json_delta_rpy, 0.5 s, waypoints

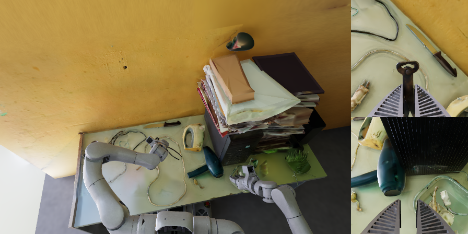R 336 -343 126, 47 23 -85, 22 -96 -14, 30. L 552 117 106, 56 5 -83, 69 -58 43, 20. Camera -102 -7 1374, 57 2 -82, 4 -100 0

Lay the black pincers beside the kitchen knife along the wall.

{"right": {"position": {"x": -19.9, "y": 120.3, "z": -27.5}, "rotation": {"roll": -3.4, "pitch": -6.9, "yaw": 18.3}, "grip": 0.36}, "left": {"position": {"x": 105.1, "y": 53.2, "z": -12.3}, "rotation": {"roll": -6.2, "pitch": -1.2, "yaw": 22.1}, "grip": 0.00}}
